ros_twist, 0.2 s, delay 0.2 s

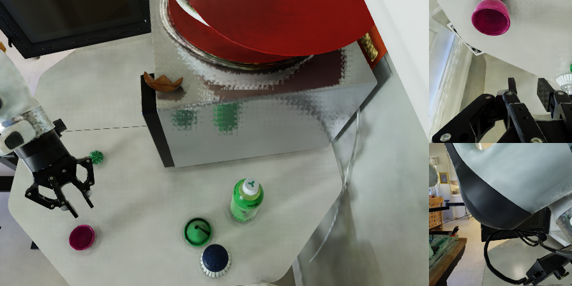R 568 -345 141, 35 -61 -71, 80 59 -11, 27. Camera 846 -511 743, 1 45 -89, 100 -3 0

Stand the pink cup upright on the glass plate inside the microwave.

twist: {linear: {x: -0.015, y: -0.034, z: -0.034}, angular: {x: -0.02, y: -0.02, z: -0.07}}
gripper: {position: 0.028}
